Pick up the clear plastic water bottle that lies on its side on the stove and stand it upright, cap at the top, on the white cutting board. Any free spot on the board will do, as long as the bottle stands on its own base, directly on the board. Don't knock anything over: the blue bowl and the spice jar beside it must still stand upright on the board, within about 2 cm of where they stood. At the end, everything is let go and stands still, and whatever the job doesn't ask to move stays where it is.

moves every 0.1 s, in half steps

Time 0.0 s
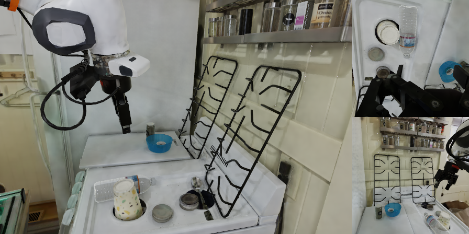C518 R465558396504595530461474588087e359464325

R513524507493498513493
R527548515487494526493
R538570522482492537494
R552580530478490544500
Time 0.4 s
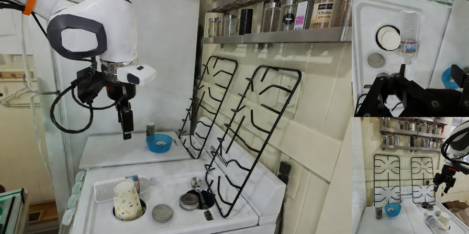C518 R465563396497597526462475589080e364462328

R558588531477488548500
R560590534477488550500
R556590531477488550500
R552590530479488548500
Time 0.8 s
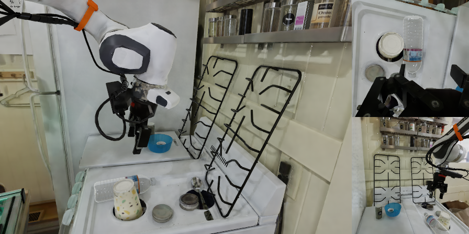C518 R471578399472595512464478590080e391460345

R543562525487490536500
R535556523488490532500
R526548519490492531500
R520542518490494531500
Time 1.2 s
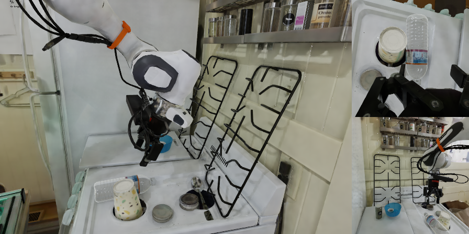C518 R474589401457590503463479591080e408465356

R519528515494494523500
R517524513495496519500
R514520512496496517500
R510516509496496517500
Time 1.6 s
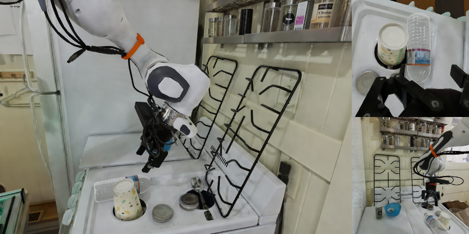C518 R475594402449586499464480591080e417470361

R508514508496496516500
R509514506497496514500
R507512506497498514500
R507510506498498514500
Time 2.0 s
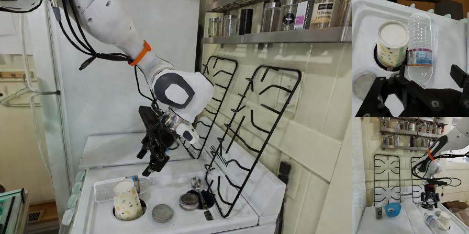C518 R475598402444583496464480591080e421474364

R507510506498498514500
R509504506499498510500
R509500506500498508500
R509494506
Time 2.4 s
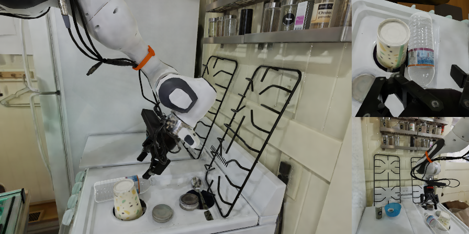C518 R475600402442581494464481591080e424476366

R507490506
R505488503
R505488503
R505492503
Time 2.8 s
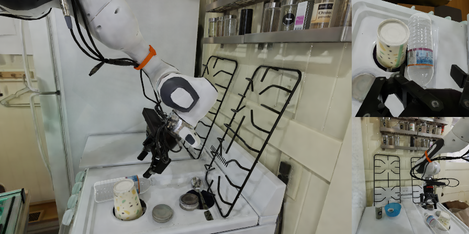C518 R475599402441580494463480591080e424476366

R506496501
hold
hold
hold
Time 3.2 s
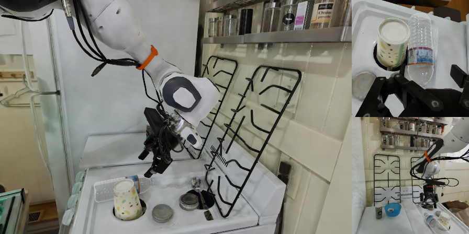C518 R476599402440580494463479591080e425477366

hold
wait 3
R491528502
R484552504
R478572505
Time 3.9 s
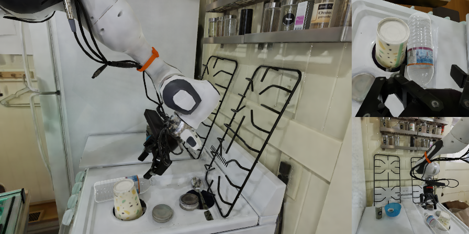C518 R475601403439579495464479591080e426478367

R483568504
R483564504
R484556504
R484548504501500494500
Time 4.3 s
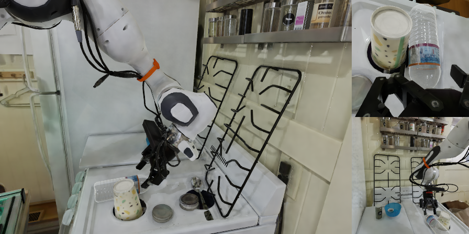C518 R473609403438578494464479591080e429481369

R484542504501500494500
R484538504501500494500
R487534503501500494500
R487532503501500494500
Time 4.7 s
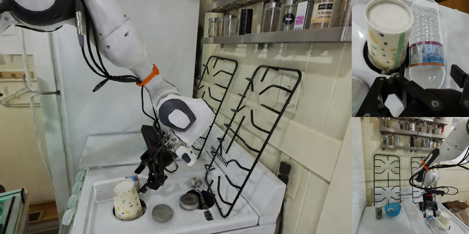C518 R472614403438578495465478591080e430482370

R489530503501500494500
R489530503501500494500
R489526503500500494500
R491520504500498494500
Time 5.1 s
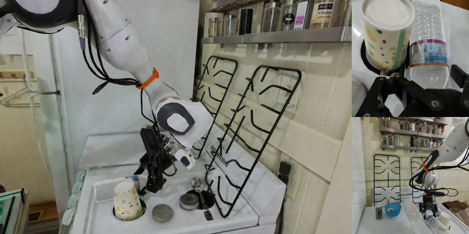C518 R471616403438578495465478591080e431483370

R491516502500498494500
R493512502501500494500
R494512500501500494500
R494512500501500494500
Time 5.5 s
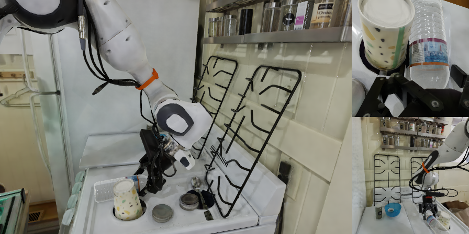C518 R471617403439579495464479591080e431483371

R492508500
R494502500
R496496501
R498494500
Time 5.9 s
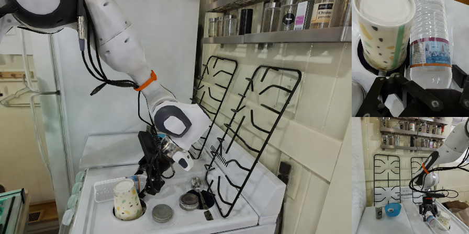C518 R471619403440580495464479591080e430483371

R498494500
R498494500
R500496500
hold
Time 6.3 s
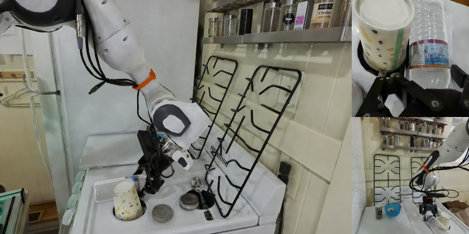C518 R470618403440580495464479591080e430482370

hold
hold
hold
R500500500500500500460
R500500500500500500460
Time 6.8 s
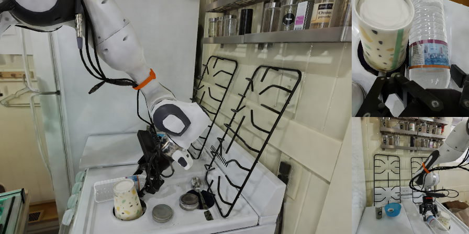C518 R470618403440580495464479591073e430482370

R500500500500500500460
R500500500500500500460
R500502500500500500460
R500502500498500500460
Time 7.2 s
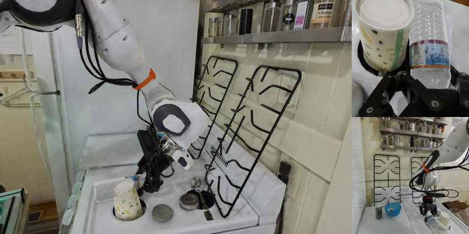C518 R470618403440580495464479591063e429482370

R500502500498500500460
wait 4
R500468502500502492490
R499434504501504482490
R498408508502508468490
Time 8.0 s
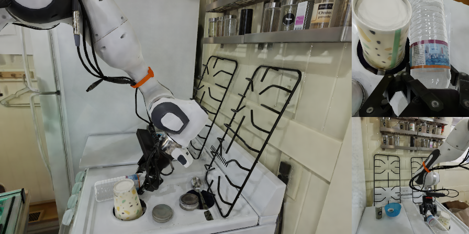C518 R471616405444583496463479591063e426480369

R494386507503512457490
R486378507504514453490
R479378503502516451490
R474384504502516451490
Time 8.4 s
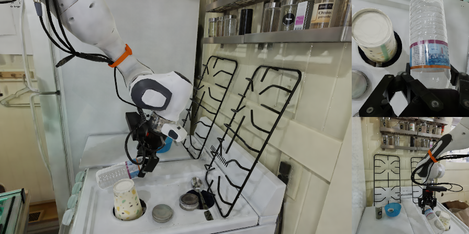C518 R472602409464593502465485592063e411468362

R473392508503516449490
R471398515503514449490
R472402522505514450490
R472406530505514450490
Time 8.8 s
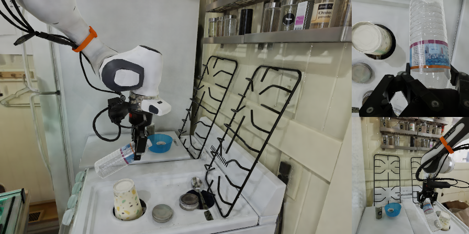C518 R469590414488599505468491594063e394461351

R473408534505516450490
R473414541505516448490
R474418547505516448490
R484440531504512462490
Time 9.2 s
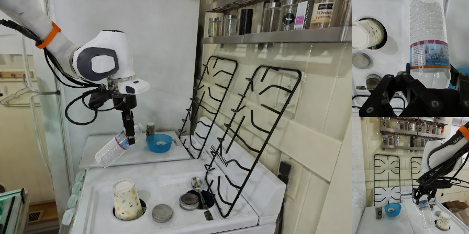C518 R464580422513599508473496596063e382459344

R495458513504508476490
R509472496501506488490
R519478490500504492490
R523478491500502494490
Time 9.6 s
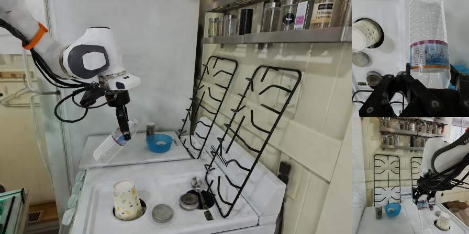C518 R461578423518598509475496597063e378459341

R522478495500502494490
R517480496
R511484499
R505490503
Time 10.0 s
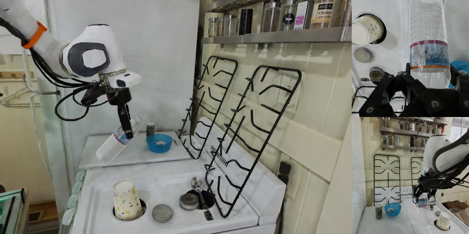C518 R464576422521597509475497597063e377459340

R501494504
hold
hold
hold
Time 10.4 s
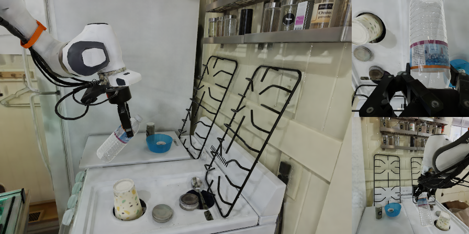C518 R464575422522597509475496597063e376459340

hold
hold
hold
hold
hold
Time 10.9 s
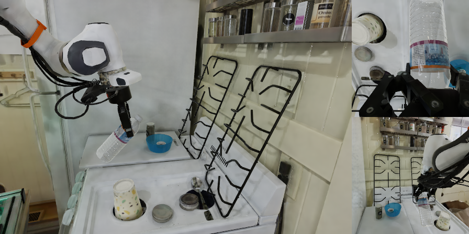C518 R464575422521597508475497597063e376459340

R502504500
R501504502
hold
hold
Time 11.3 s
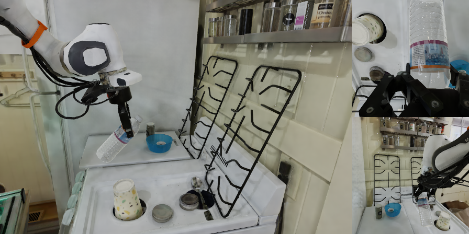C518 R464576422521597508475497597063e377459341

hold
hold
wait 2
R490490522502504484490
R480482546504508468490
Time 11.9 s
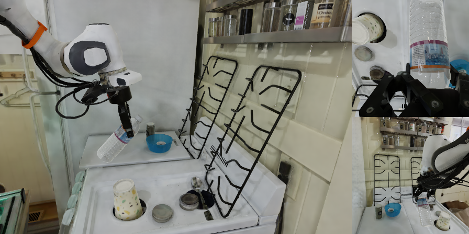C518 R464575424524597507476499597063e376459342

R470476569507512454490
R460476576511514449490
R457480574511514447490
R460482566513514448490
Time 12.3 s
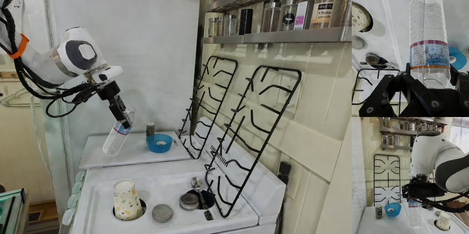C518 R459573436548587506483502598063e372460346

R464486567513514448490
R468486570513512448490
R471494573511514447490
R474502570510514453490
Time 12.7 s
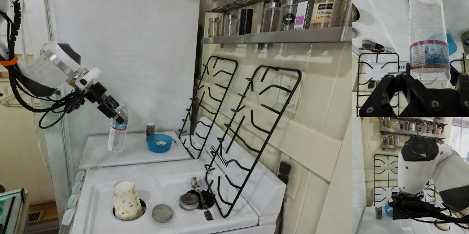C518 R453571446572570506490502600063e368461353

R480508561509510465490
R487522550507506479490
R494532540505504487490
R496538530502504490490
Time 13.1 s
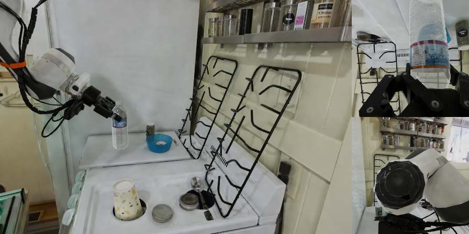C518 R451572452582557505495499600063e376461358

R495538521
R492538516
R493536511
R493532504
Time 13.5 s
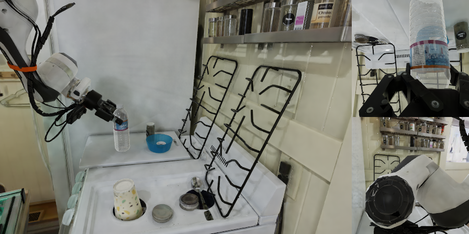C518 R451576455583556504496498600063e388462362

R491530502
R489530501
R487528501
R485522500
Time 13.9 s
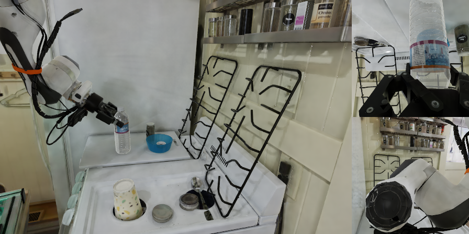C518 R452579455583556504497498600063e392463363

R485518500
R485512500
R485508500
R486508498
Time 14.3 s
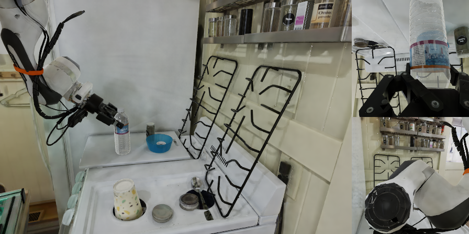C518 R451580455582556504497498600063e394463364

R486508498
R488508497
R493508494
R500506492
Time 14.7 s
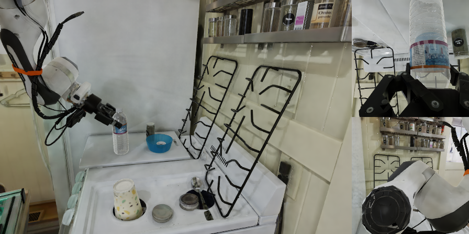C518 R450580456583556505495498600063e394464364

R502506492
R502506490
R502504492
R500504492
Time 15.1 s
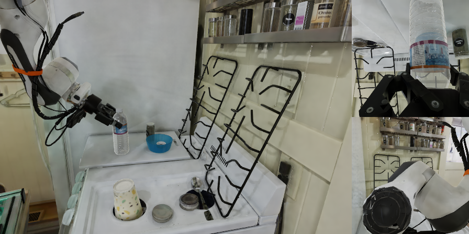C518 R450580456583556504495499600063e394464364

R500504494
R500504494
R500504494
R499504496
R499502496
R499504496
R499504498
R499504498
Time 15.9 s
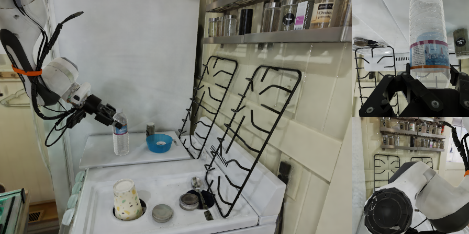C518 R450580455583556504495499600063e394463364

R498504500
R498504500
R498504500
R498504500
R498504500
R496504501500500502524
R496504501500500502524
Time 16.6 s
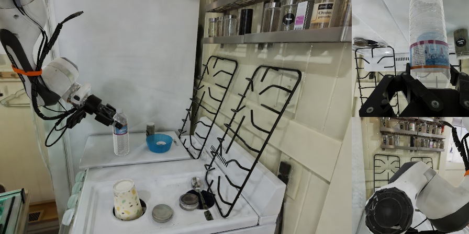C518 R450580455583556504495499600066e394463364

R496504501500500502524
R497500503502500500518
R499494510502500500509
R499492510
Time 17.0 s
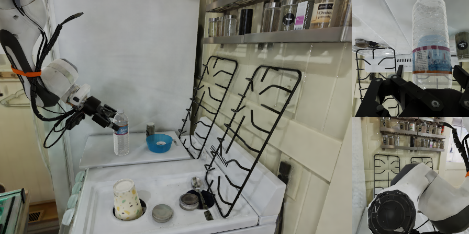C518 R450582454583556504495500600087e394463364

R501492511
R501492511
R502492509
R500494506
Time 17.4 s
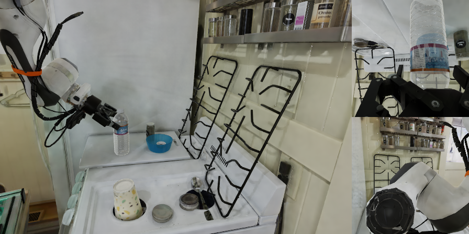C518 R450581455583556505495499600087e393463364

hold
hold
R476466496
R454430494
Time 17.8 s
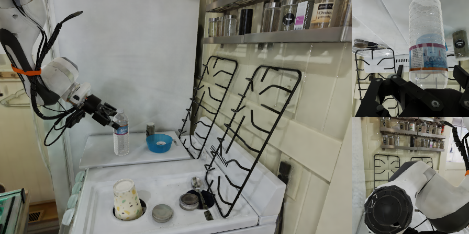C518 R448580455581558504496499600087e390463363

R441390495
R442358492500498492500
R453342488502498486500
R464340480502498486500
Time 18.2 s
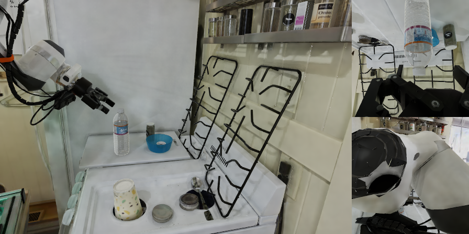C518 R439563458580560504496499600087e368461355

R482388475501498488500
R497438472498500491500
R507484471
R513510474
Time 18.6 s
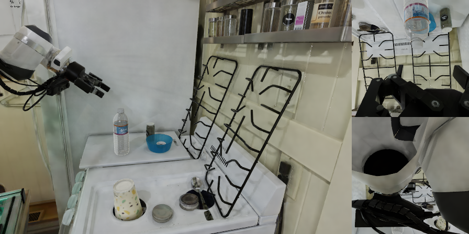C518 R436550457583556506495497600087e356463348

R512518478
R511518482
R508514485
R504508491
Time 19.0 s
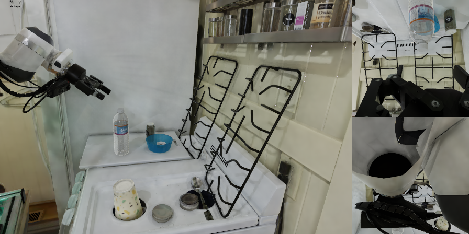C518 R437552455583556504495499600087e356463348

R503502497
hold
hold
hold
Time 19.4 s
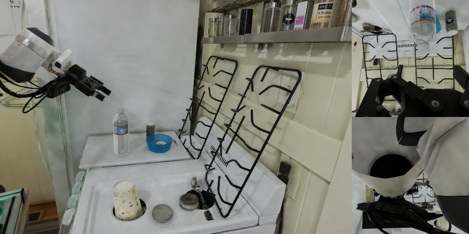C518 R437552454582556504495500600087e356463348

hold
hold
hold
hold
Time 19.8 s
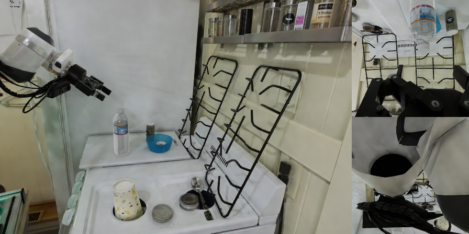C518 R437552454583556504495500600087e355463348

hold
hold
hold
hold
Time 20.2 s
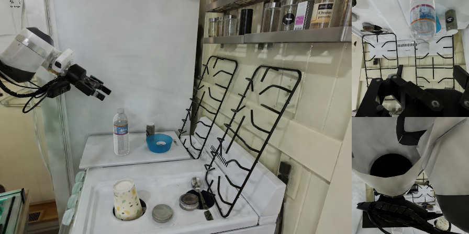C518 R437552454583556504495499600087e355463348

done
